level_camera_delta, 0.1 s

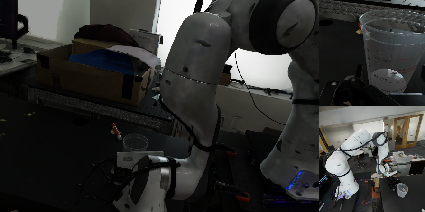R -5 524 606, -20 25 95, 98 -1 21, 88. Camera 566, 7 44 90, 99 -16 0

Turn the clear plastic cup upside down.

R496499511500500500500
